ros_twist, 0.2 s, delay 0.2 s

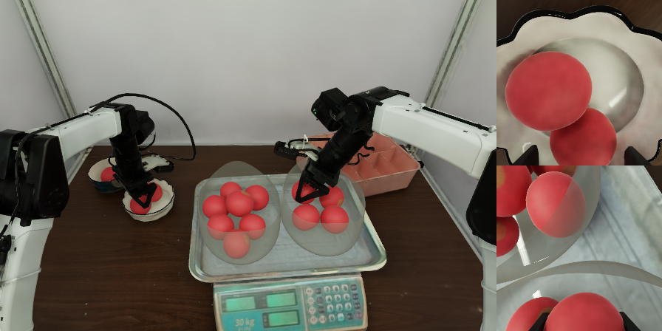R 344 -114 165, -2 48 -88, 91 -35 -21, 51. L 434 298 57, -3 1 -100, -75 -66 2, 68. Camera -162 14 657, 77 -1 -64, -1 -100 0

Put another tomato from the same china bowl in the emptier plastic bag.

right_twist: {linear: {x: -0.001, y: 0.001, z: -0.002}, angular: {x: 0.00, y: 0.00, z: 0.00}}
right_gripper: {position: 0.049}
left_twist: {linear: {x: 0.001, y: 0.002, z: -0.010}, angular: {x: 0.00, y: 0.00, z: 0.00}}
left_gripper: {position: 0.069}
